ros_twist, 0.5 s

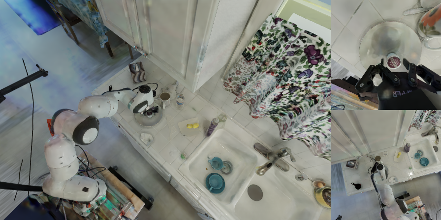R 620 51 245, -1 -1 -100, 66 -75 0, 70. Camera 240 -392 1438, 36 28 -89, 61 -79 0

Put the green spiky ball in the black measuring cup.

twist: {linear: {x: 0.000, y: 0.000, z: 0.001}, angular: {x: 0.00, y: 0.00, z: 0.00}}
gripper: {position: 0.070}
